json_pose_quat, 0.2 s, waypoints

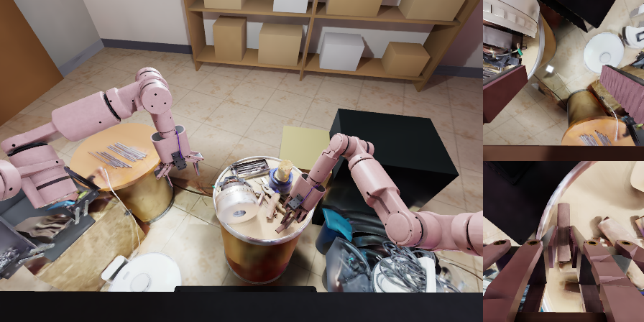R 417 -144 38, -25 33 -91, 78 62 1, 14. L 490 190 190, -6 -4 -100, -50 87 0, 81. Base. Camera 62 1 778, 65 1 -76, 0 -100 -1
{"right": {"position": [0.417, -0.144, 0.038], "rotation": [0.188, -0.425, -0.880, -0.095], "gripper": 0.014}, "left": {"position": [0.490, 0.190, 0.190], "rotation": [0.036, 0.258, -0.965, 0.011], "gripper": 0.081}, "base": [0.000, 0.000, 0.000]}

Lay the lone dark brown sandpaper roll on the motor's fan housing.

{"right": {"position": [0.417, -0.144, 0.048], "rotation": [0.188, -0.431, -0.878, -0.096], "gripper": 0.007}}
